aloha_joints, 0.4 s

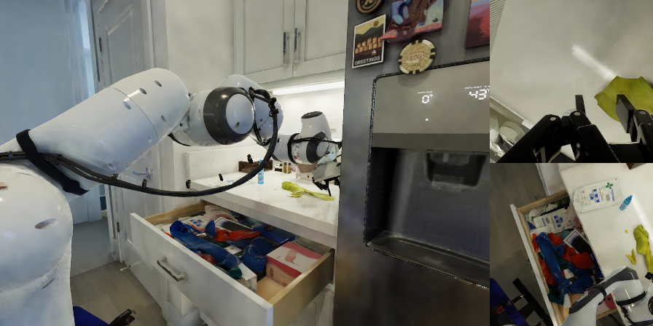R joints -15 55 -6 -60 2 147 -37, 856 -295 35, 48 -20 -85, -21 92 -34, 37. Camera -112 -374 293, 89 43 -16, 44 -90 0
[-0.266, 0.966, -0.099, -1.040, 0.043, 2.560, -0.650, 0.42]

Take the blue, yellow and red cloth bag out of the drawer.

[-0.162, 0.722, -0.151, -1.274, 0.020, 2.527, -0.543, 0.58]
